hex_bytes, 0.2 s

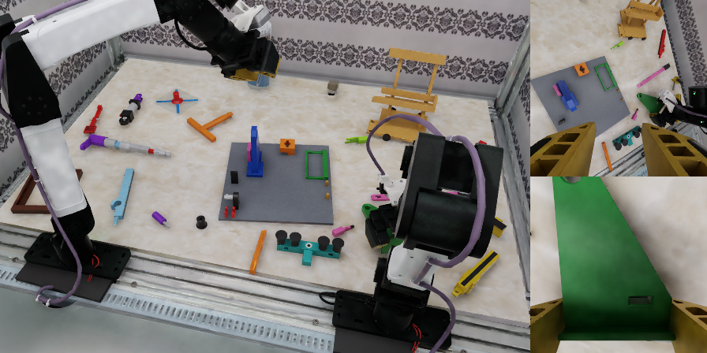R 267 735 565, -2 99 13, 98 -1 22, 84. L -7 460 742, 59 77 25, 77 -43 -46, 41. Camera 755, 0 70 71, 100 1 0

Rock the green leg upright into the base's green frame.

80080080080080080088E7B88C283C7BB7DD7FA8E2
